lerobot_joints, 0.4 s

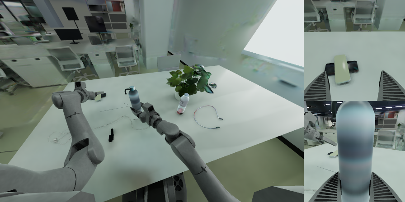R joints -71 -10 -31 -129 -5 -30 9, 474 131 152, 75 61 -26, 63 -77 0, 69. L joints 36 2 -31 -110 34 63 -44, 640 511 139, 80 17 -57, 21 -98 1, 119. Base. Camera 58 21 629, 70 -1 -71, -2 -100 0
{"right_j1.pos": -71.5, "right_j2.pos": -10.3, "right_j3.pos": -30.8, "right_j4.pos": -128.7, "right_j5.pos": -4.9, "right_j6.pos": -30.1, "right_j7.pos": 8.6, "right_grip.pos": 57, "left_j1.pos": 36.1, "left_j2.pos": 1.7, "left_j3.pos": -30.9, "left_j4.pos": -110.2, "left_j5.pos": 34.3, "left_j6.pos": 63.1, "left_j7.pos": -43.7, "left_grip.pos": 99, "forward.pos": 0.0, "left.pos": 0.0, "turn_left.pos": 0.0}

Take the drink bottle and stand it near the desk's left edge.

{"right_j1.pos": -68.6, "right_j2.pos": -9.2, "right_j3.pos": -32.0, "right_j4.pos": -126.3, "right_j5.pos": -4.9, "right_j6.pos": -30.9, "right_j7.pos": 9.4, "right_grip.pos": 24, "left_j1.pos": 46.3, "left_j2.pos": 0.6, "left_j3.pos": -33.8, "left_j4.pos": -121.5, "left_j5.pos": 32.4, "left_j6.pos": 58.5, "left_j7.pos": -54.1, "left_grip.pos": 100, "forward.pos": 0.0, "left.pos": -0.1, "turn_left.pos": 0.0}
